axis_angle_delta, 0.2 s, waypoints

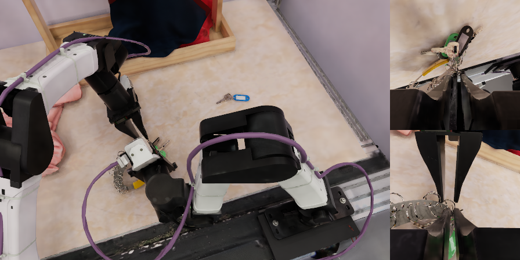R 254 10 67, 99 11 -4, 12 -95 30, 6. L 289 21 72, -31 -31 -90, 8 -95 30, 15. Camera -118 3 724, 50 -15 -85, -30 -95 -1

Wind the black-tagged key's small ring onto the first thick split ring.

right position: 0.2 -0.1 0.0; rotation: 0.46 -0.25 -0.85 0.2; gripper: 0.0
left position: 0.1 -0.2 0.3; rotation: -0.94 -0.35 -0.01 1.0; gripper: 1.6
